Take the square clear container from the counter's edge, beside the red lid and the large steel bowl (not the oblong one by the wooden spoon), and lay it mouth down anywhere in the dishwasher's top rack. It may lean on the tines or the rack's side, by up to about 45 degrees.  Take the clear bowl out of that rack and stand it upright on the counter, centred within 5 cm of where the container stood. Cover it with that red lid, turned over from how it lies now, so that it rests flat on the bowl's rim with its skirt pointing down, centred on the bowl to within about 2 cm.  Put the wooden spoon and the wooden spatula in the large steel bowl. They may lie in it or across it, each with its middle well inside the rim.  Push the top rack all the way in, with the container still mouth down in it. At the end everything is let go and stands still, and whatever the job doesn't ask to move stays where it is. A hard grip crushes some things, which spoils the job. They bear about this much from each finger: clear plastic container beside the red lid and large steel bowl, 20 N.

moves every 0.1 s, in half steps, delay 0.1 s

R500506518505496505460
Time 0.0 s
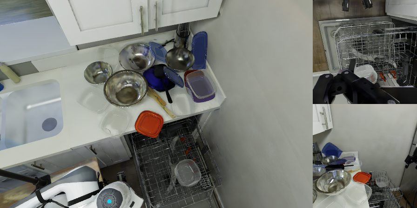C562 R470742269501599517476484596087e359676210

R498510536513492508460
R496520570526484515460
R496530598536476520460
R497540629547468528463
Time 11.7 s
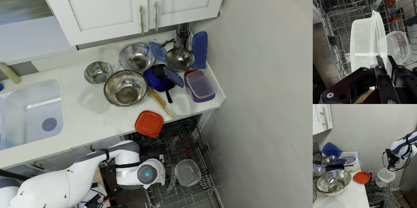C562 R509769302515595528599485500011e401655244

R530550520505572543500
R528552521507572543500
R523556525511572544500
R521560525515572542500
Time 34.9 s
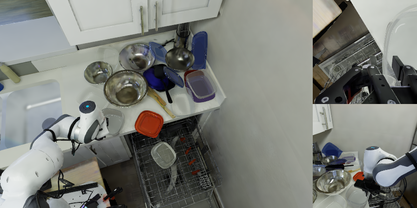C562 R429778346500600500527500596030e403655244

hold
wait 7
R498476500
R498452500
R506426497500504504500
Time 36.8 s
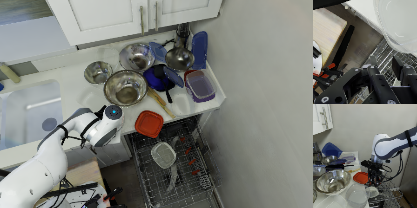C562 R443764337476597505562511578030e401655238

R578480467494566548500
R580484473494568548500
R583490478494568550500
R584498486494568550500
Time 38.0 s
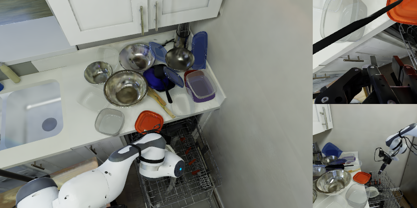C562 R480766328446568551576565493030e428657244

R596520503496564550500
R597520501496564550500
R598522502496564550500
R593522501497560544500
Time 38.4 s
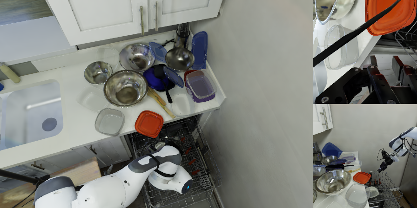C562 R493769328452556568552580471030e437659245

R587522500497554540500
R572520500496544532500
R560518501497536526500
R542512501496522516500
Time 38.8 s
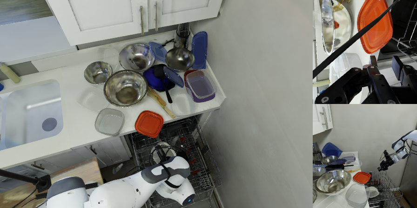C562 R504772328462548579526588460030e443662245

R528508501497512510500
R520506500497506506500
R518504500
R516506500
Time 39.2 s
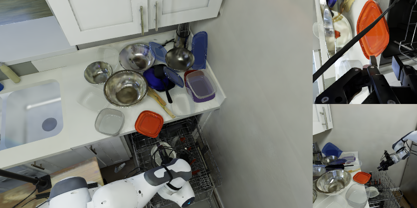C562 R506772328465546582519589458030e444662245

R516506500
R514506500
R510506499
R504506498
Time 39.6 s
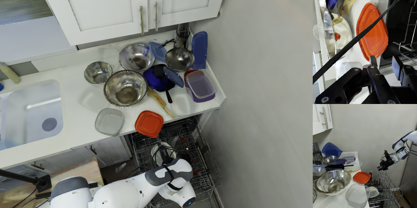C562 R508773328466546582518589457030e445663245

hold
hold
hold
R496498500
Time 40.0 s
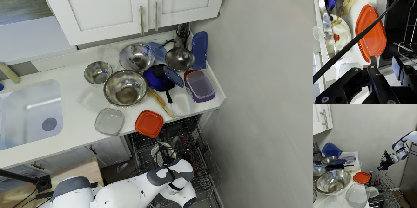C562 R509773328466546582518589457030e446663245

R496498500
R496498500
R496498500
R496498500
R496498500
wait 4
R498512504510500503500
R495526511521500509500
R493544521537500514500
R493562529548502518500
R498572530556502521500
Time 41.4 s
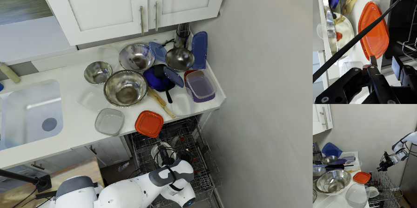C562 R507774329464542583516591461030e448664245

R506576531560504521500
R512566532556504519500
R516556534552506516500
R513536542541504511500
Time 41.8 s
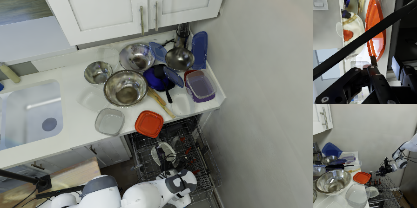C562 R504786333461516591504599484030e465676247

R508518549532504506500
R506502553522504503500
R502490551516504500500
R501486542512506497500
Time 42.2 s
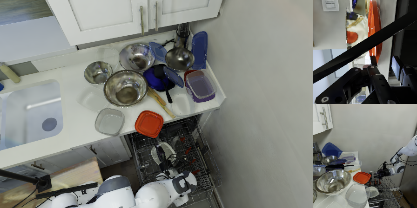C562 R503791338460504592499600495030e473686249

R505490529510506497500
R505496525508506497500
R503500523508506497500
R503502525506506497500
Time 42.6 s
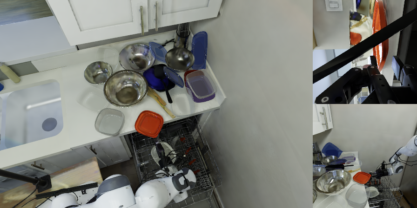C562 R502789342460502592499600497030e473686249

R501504528506506497500
R503506525506506497500
R503506523506506497500
R506508519504506496500
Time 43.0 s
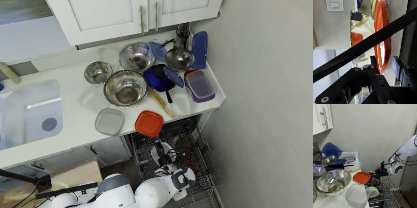C562 R501789344460501592498600498030e473686250

R508508515504506496500
R511508513504506496500
R511506513506508497500
R511506513506508497500
R509508513506506497470
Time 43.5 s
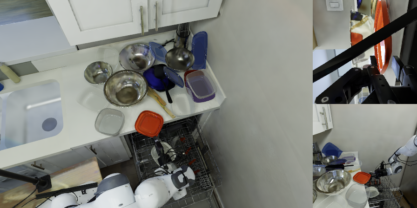C562 R501789345460501592499600498030e473686251

R507508509504504496470
R505506505502504498471
R506502503502502498481
R504498498502502500491
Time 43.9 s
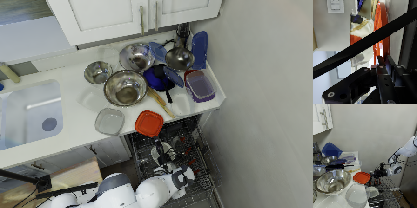C562 R501790346462500593500600500006e474687251

R502496498
R502496498
R500496498
R500496498
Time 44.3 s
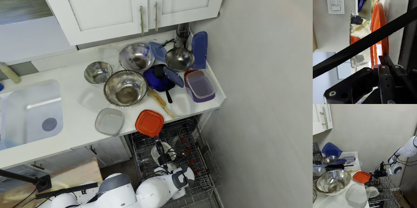C562 R502790347463500593500600500003e474688251

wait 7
R499486494
R501472488
R508448469500500498496
R512426451
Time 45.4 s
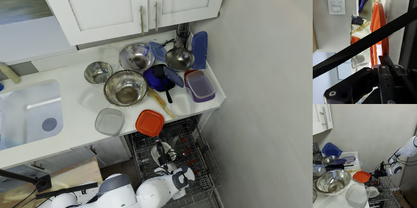C562 R503789346463499593500600501003e474687250

R512392433506498487496
R508366418509498475496
R492360414518498454496
R476364417526500437496
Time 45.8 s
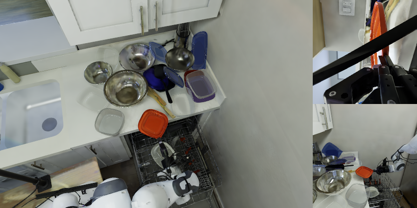C562 R508776339464497593508599507003e469681245

R452390430531500423496
R434414442536502416496
R427432449539502412496
R425440453539502410496
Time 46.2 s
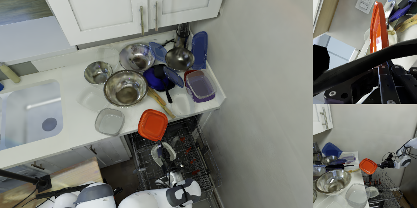C562 R506760331464495593539590520003e460671241

R429442453541502410496
R433440452541502410496
R433438452541502410496
R433438452541502410496
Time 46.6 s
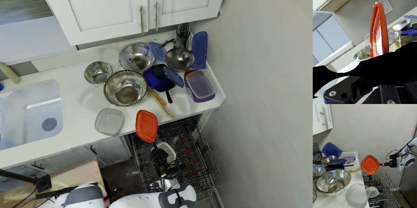C562 R498753326462491592573558536003e453666239

R428446461541502410496
R423454469541502408496
R414468482541504408496
R408480491541504410496
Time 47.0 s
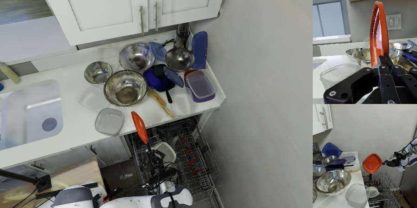C562 R490745322459488591591504542003e445662238

R403488501541502410496
R399492506541502410496
R398492512541500410496
R400492512541502410496
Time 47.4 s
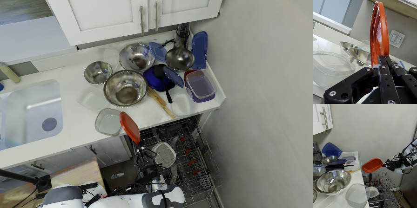C562 R480744322457488589585461536003e439659238

R401498519543502408496
R405506523543504408496
R407534541543506410496
R409562558541506410496
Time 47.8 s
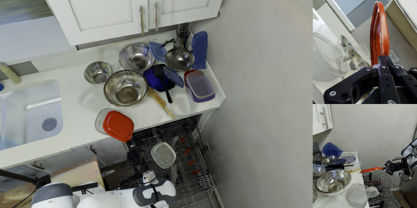C562 R466745325451489586553418519003e433658240

R418576565536506420496
R426578564531504429497
R448566552524504446497
R463554538519504460497
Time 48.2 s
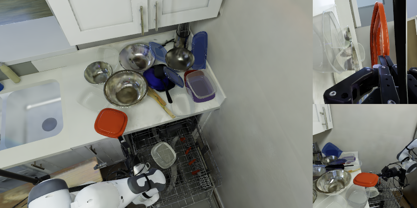C562 R455753333449492586520402503003e433658243

R481536522511502475497
R493522511506502487497
R499512506503502494497
R501508506
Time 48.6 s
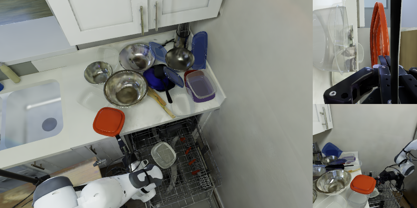C562 R450758337449493586504400495003e436659245

R501506506
R501506506
R499506506
R500506504
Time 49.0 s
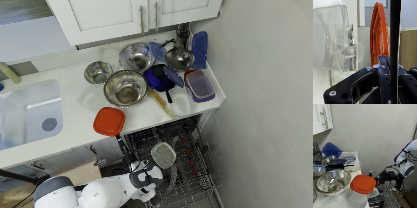C562 R451759337449493586504400494003e437659245

R500504502
hold
hold
hold
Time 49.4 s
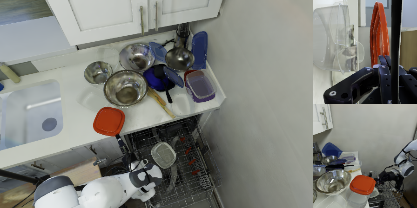C562 R450760338449494586503400495003e437659245

hold
hold
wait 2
R492520515498496500497
R485536528498494500497
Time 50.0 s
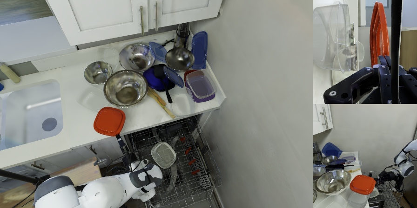C562 R451760338449494586503400495003e438660246

R482544534498492500497
R482546534498492500497
R488544531500494500497
R493536525
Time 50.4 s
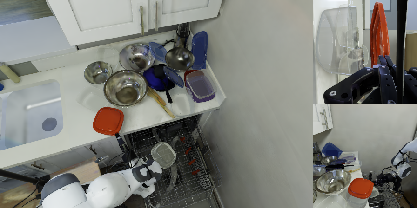C562 R448764341447496584503400497003e441661248

R496532518500496500497
R496526514
R497524510
R497520506
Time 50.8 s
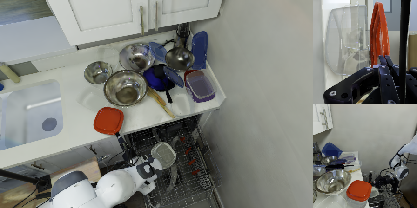C562 R448770344445496584503400497003e448665250

R496520504
R496518502
R496514500
R496510500
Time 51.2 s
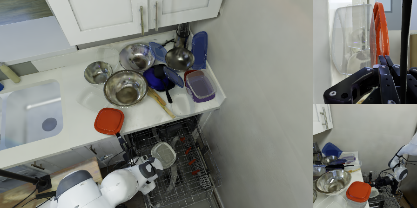C562 R448773345446496584503400497003e450667251

R496506500
R496502500
R494500497500496498516
R494500497500496498516
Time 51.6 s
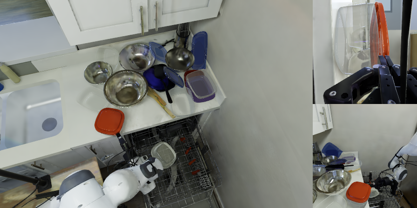C562 R448774345446496584503400497003e452668251

R494500497500496498516
R494500497500496500507
R494500497
hold
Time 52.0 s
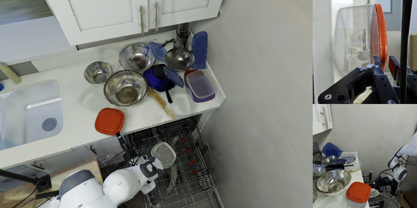C562 R447774345445496583503400497019e452668251

hold
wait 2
R504500498
R504500498
hold
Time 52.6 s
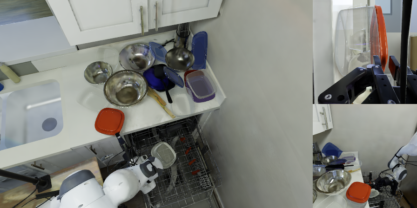C562 R447774345444496583503400497019e452668251

hold
hold
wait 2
R512500481
R527502461
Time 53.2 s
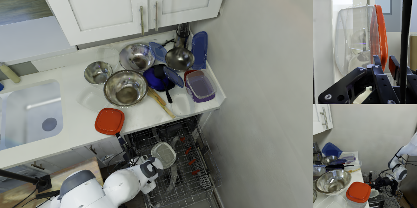C562 R447774345444496583503400497019e452668251

R545498443498500496480
R560492433499500492480
R566472451495494475482
R567452476493488459491
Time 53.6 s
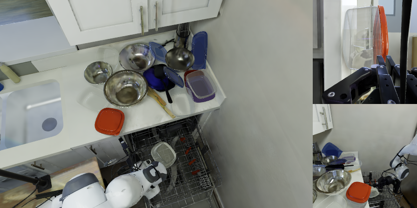C562 R453776337444499583499400498004e453667248

R567432498487482442500
R567424510482478429500
R567420516479476423500
R564420518477476421500
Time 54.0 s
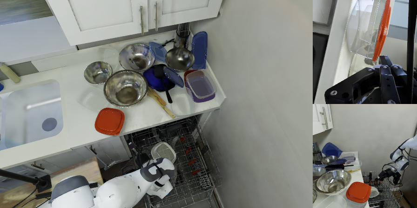C562 R465770336439518577473404501000e445663246

R557432525477478421500
R553442530479480423500
R545460544481480425500
R540474553481478425500
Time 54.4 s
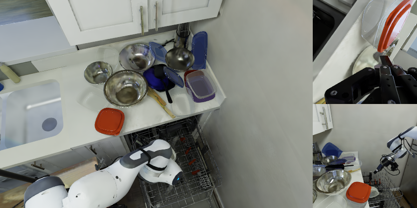C562 R476762339445550567436423505000e430657245

R535488563481478425500
R530494568483478425500
R530496572482478427500
R530496572484478428500
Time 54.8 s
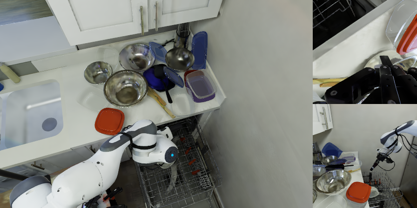C562 R483761348463575554411454502000e424656246

R532494572484478428500
R532496572484478428500
R534498572484480430500
R533502576484480430500
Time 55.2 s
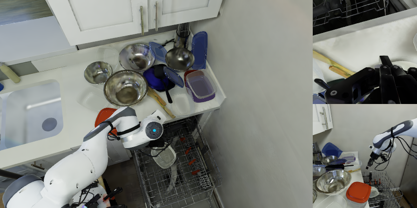C562 R489760358490590543401493493000e422656249

R535506579486478430500
R533508576487480436500
R521508559491486455500
R522508555493486459500
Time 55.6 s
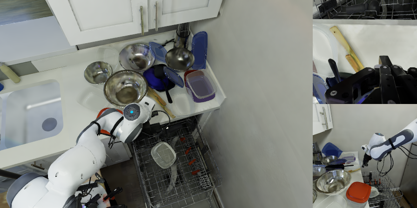C562 R495760368521591535406529480000e425658252

R519504543494490469500
R525502547492490463500
R519502541493492471500
R526502553493488459500
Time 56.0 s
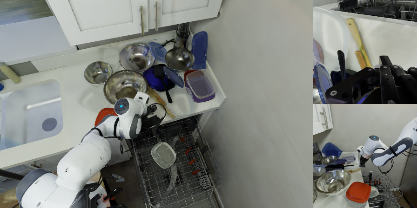C562 R498761374537587533416546472000e429660256

R531504564490486448500
R539526595500476450500
R544550622509468459500
R545572634522464482500
